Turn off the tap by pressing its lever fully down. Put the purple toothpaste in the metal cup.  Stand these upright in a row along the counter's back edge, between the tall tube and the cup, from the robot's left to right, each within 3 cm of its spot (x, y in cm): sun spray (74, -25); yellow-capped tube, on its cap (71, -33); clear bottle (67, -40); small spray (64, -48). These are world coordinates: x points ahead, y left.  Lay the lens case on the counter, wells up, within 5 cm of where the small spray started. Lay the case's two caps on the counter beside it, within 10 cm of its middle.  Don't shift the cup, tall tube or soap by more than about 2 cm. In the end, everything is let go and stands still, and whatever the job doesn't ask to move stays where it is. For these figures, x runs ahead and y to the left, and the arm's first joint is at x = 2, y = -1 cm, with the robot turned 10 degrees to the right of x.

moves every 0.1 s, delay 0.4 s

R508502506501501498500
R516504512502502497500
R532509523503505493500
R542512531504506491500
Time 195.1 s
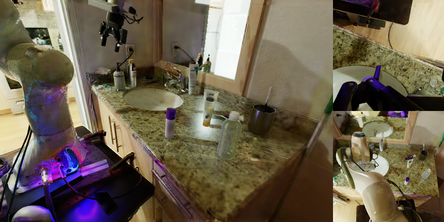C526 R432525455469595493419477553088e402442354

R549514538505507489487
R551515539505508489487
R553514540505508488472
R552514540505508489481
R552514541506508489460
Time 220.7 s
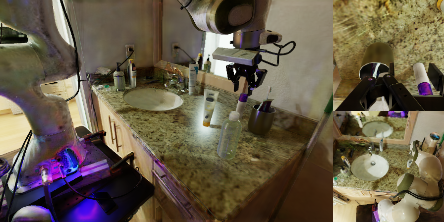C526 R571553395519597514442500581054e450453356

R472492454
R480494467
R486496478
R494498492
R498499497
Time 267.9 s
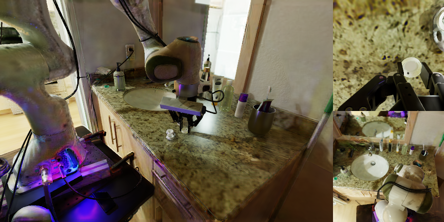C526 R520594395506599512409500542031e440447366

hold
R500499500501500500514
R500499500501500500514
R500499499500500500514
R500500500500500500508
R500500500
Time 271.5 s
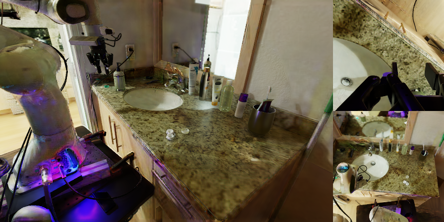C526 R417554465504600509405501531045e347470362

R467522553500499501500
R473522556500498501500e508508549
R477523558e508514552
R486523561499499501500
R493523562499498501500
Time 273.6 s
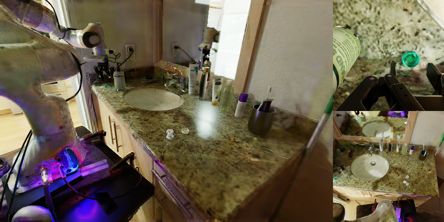C526 R396584531502600507403500525051e359487417

R499506501
R498513502
R498521504
R498525507
R499520506
R500514504
R500506502500499500460
R500502502500499500460
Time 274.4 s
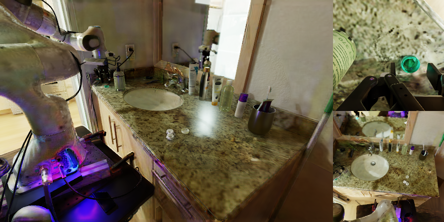C526 R395588531502600507403500525051e359488418

R501501502500500500460
R501502502500500500462
R500502502500500500469
R499502502500500500469
R500494501500500500469
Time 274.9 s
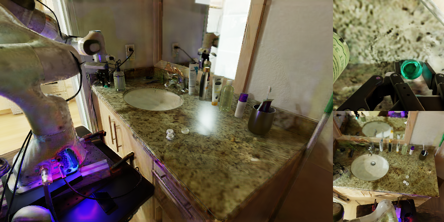C526 R395594532502600507403500525035e359492420

R501487500
R500480500
R499478498
R500488498
R501496498
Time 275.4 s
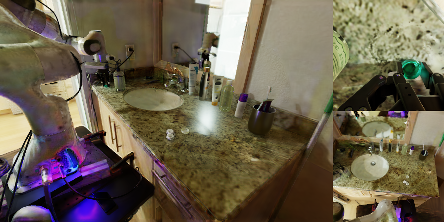C526 R395593533502600507403500524032e359491420

hold
hold
hold
R498490497
R497481494
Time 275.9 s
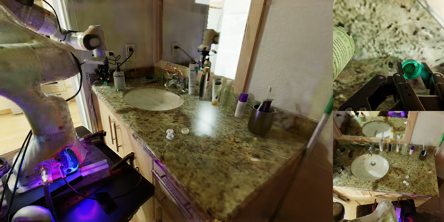C526 R395587533501600507403500525032e359488418

R495464484500501500490
R497454476499502500490
R503450464
R509452457500502500490
R520464449500503500490
R525472445
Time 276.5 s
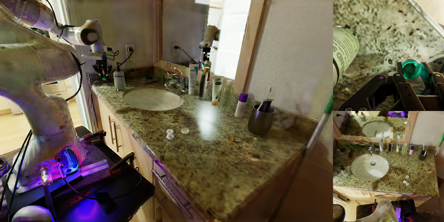C526 R394577530502600507403500525032e359483413

R532485444500501500490
R535491445
R537500445500501500490
R537504447500502500490
R538508449
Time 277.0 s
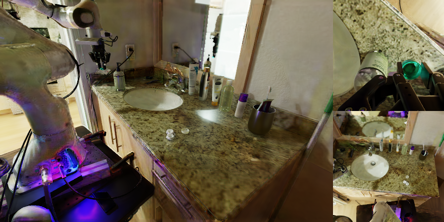C526 R403557507502600506404500529032e358468394

R540509449
R540510449501501500490
R539510450
R538510450501501500490
R539509451e505494490
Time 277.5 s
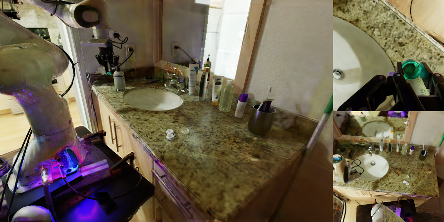C526 R423558479502600506405501531032e358462379

R539510451501501500490e509492494
R540510451500502500490
R541511452
R542511454
R543512454500501501490
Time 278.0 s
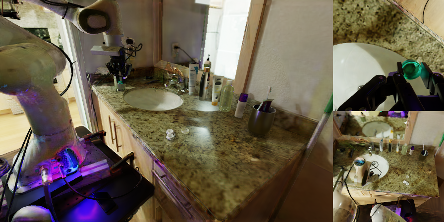C526 R445563453503600506406501534032e358460374

R544513454
R545513455501501501490
R546513456
R547513456500501500490
R547513458
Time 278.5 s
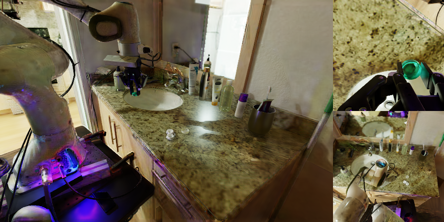C526 R467569428503600506407501537032e367455378

R547514460500501500490e566482494
R548515459e570485484
R549516459500501501490
R549515460
R544516467500501500490
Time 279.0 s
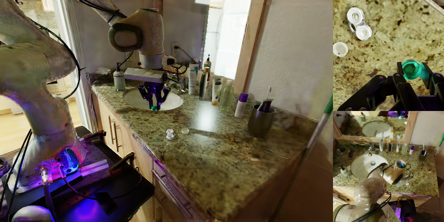C526 R491576405504600506408501539032e391446384

R538519472
R523523483
R514525490
R505520498
R502514500
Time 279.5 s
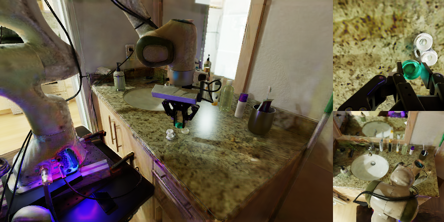C526 R515584385503600507409500541032e424443372

R500506500
R500502500
hold
hold
hold
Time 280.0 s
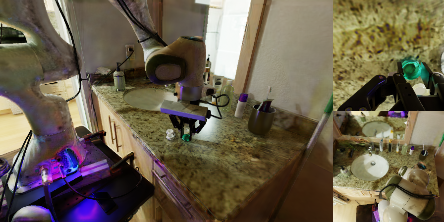C526 R520593381503600506409500541032e438446361

hold
R500500500500501500514
R500500500500500500514
R500500500500500500514
R500500500500500500508
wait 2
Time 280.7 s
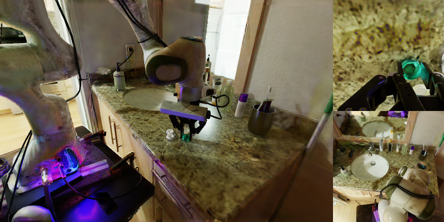C526 R520594381503600506409500541035e438446361

R499492498
R498484496
R493470501
R489462509
R484455521500500501528
R481453528500500501528
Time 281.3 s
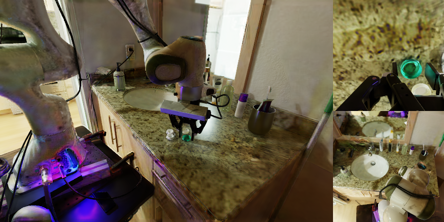C526 R520592381504600506409501541046e436446363

R482458529501500501538
R485463524501500500529
R490475515501500501522
R492482511500500501514
R496493505500500500505
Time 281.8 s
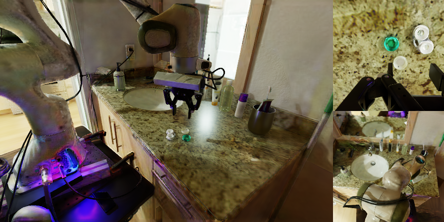C526 R514571389503600506409501541061e414443379

R498498501e497499496
Re501499495
hold
hold
hold
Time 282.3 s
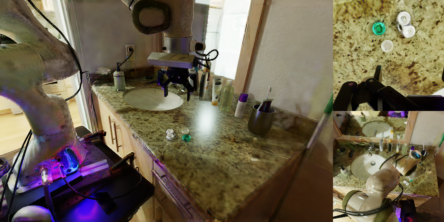C526 R510561396503600506409500541088e401444385

hold
hold
hold
hold
hold
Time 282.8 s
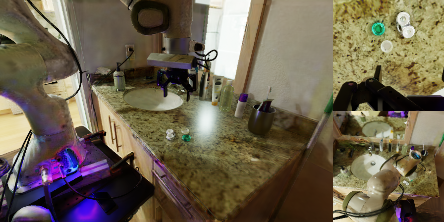C526 R510561396503600506409501541088e400444383

hold
hold
hold
hold
hold
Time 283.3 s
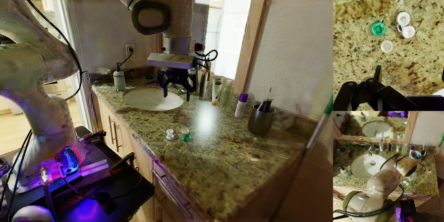C526 R510561396503600506409501541088e401444383

hold
hold
hold
hold
hold
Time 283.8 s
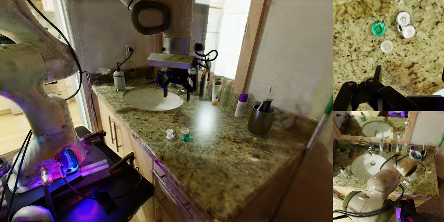C526 R510561396503600506409501541088e401444383

done
